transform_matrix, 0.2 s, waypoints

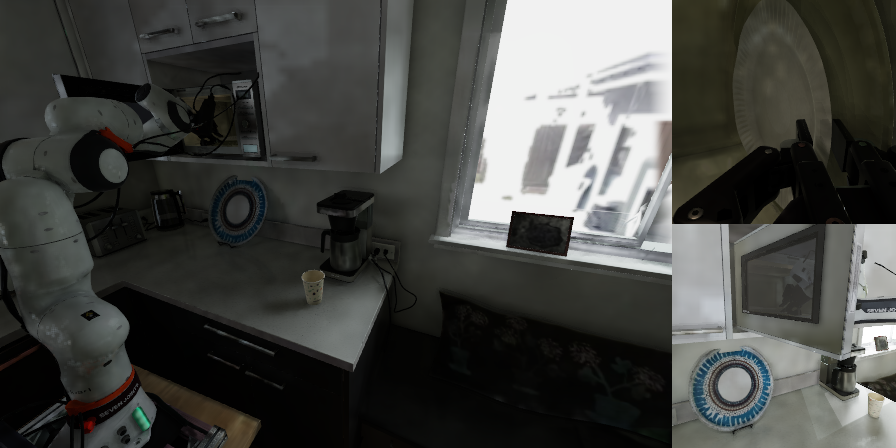R 715 249 593, 89 9 -45, -44 -6 -90, 21. Camera -188 -683 644, 86 36 -36, 38 -92 -2
matrix: 0.108 -0.442 0.891 0.715 -0.994 -0.058 0.092 0.249 0.011 -0.895 -0.445 0.593; gripper: 0.021

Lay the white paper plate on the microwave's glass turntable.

matrix: 0.109 -0.517 0.849 0.707 -0.994 -0.058 0.092 0.246 0.002 -0.854 -0.520 0.597; gripper: 0.022
